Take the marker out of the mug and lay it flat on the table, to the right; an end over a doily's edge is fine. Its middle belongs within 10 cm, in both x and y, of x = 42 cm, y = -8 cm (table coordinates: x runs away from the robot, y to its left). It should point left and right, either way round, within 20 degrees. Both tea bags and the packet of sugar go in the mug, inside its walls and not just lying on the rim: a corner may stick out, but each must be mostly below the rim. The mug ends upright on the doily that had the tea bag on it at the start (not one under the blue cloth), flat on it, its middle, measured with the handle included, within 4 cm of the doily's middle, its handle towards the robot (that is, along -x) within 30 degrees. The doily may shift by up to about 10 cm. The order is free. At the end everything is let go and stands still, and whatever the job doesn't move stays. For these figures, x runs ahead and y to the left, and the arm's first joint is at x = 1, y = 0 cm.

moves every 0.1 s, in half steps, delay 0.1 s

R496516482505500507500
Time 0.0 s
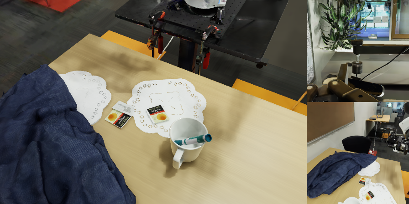C550 R528558390582505444556499583088e531465478

R494532465510498515500
R491552443515498522500
R489560427520496528500
R486562419520496528500
R483562415522496528500
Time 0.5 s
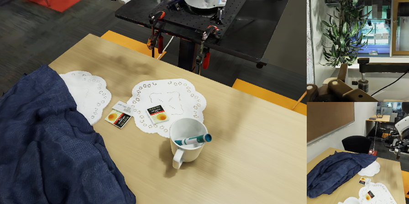C550 R527565384581518445556500583088e531465476

R481564414522496528500
R482564418521496526500
R480568418522496528500
R480570420522496529500
R480570422522496529500
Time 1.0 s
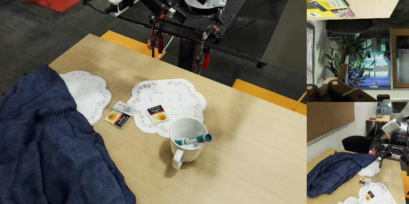C550 R525577371577539449556499583088e530467470

R480568420522496529500
R480570418522496529500
R478568420522496528500
R478570418522496528500
R477572414522496529500
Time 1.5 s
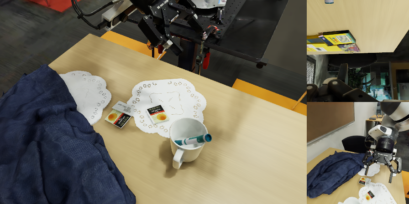C550 R522590357567561458554498584088e527471460

R477570416522496528500
R479570412522498529500
R479568416520498528500
R480562420517498526500
R482550434513500521500
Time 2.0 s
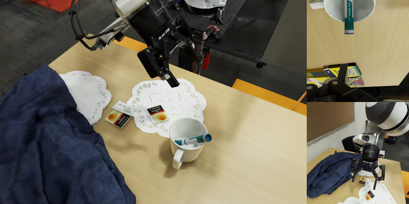C550 R520601346557575467553497585088e525476450

R481542442510500517500
R480536452510500515500
R479530458510500513500
R479526462507502511500
R482522466505502511500
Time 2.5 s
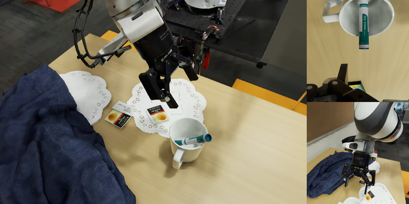C550 R519607339550582473552496585088e524481442

R484520470505502509500
R486518471505500509500
R486516471505500509500
R484516472505502509500
R487512477503502508500
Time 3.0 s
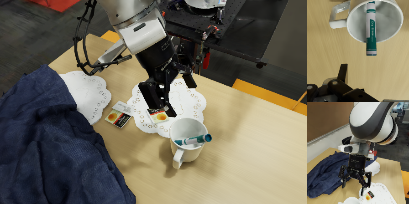C550 R518610335547585476552495585088e524484439

R488508481503502506500
R488506485
R488504487
R488504487
R491504489
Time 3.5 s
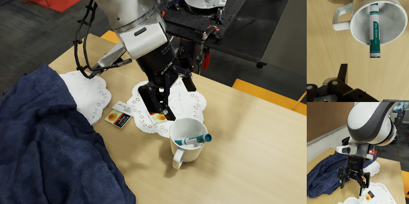C550 R517611335546586477552495585088e525485438

R493502489
R495502493
R498502496
hold
hold
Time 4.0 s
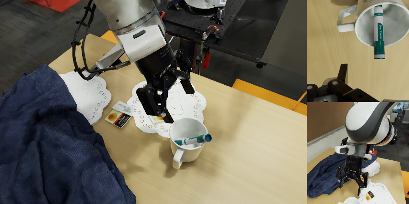C550 R516612333544587477553495585088e525485437

hold
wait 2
R512508497498500500490
R525518491498500500490
R546536484498498500473
R566550478500498500482
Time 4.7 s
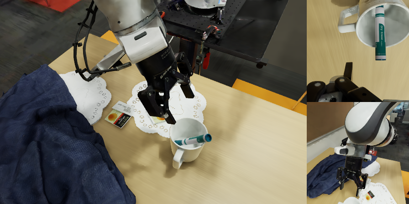C550 R517613333544587477553496585078e525486436

R571558475498500498465
R567556473498502496475
R549542476498502496484
R533536478497502494493
R524530479497504494500
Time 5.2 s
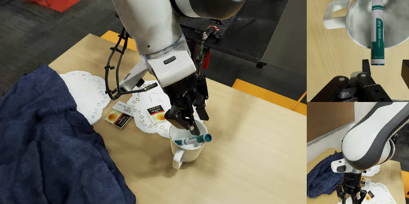C550 R528623330542588479551496586042e528491430

R520526481495504495500
R518524484495504495500
R518520486495502495500
R517518488495502495500
R515516488495502495500
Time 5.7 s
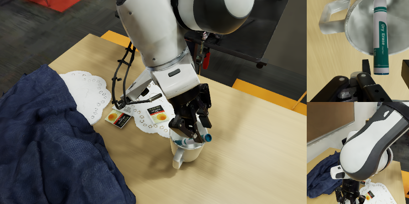C550 R530628329543588479552496585042e527494428

R515516488495502495500
R515516488495500495500
R515512488496500497500
R513506488494500497500
R511500489494500497500
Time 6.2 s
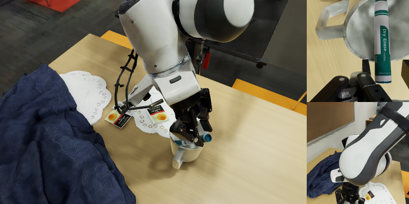C550 R530631328543588479552495585042e527496426

R511498491493500495500
R509496491493500495500
R509496491495500495500
R507498493
R503498496
